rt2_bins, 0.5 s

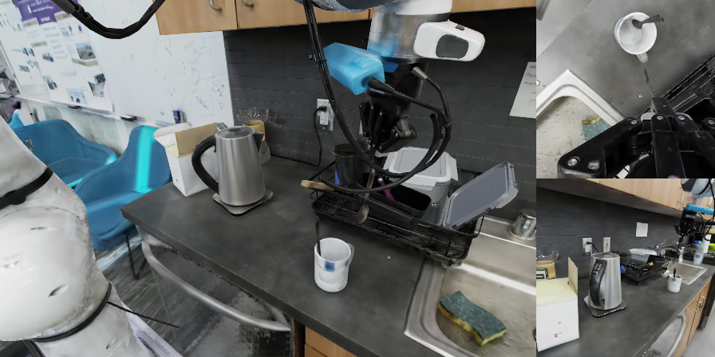R 395 -308 294, 8 11 -99, 71 69 13, 2. Camera -56 -413 500, 71 52 -47, 56 -82 -6

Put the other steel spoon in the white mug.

0 119 148 120 116 136 129 254
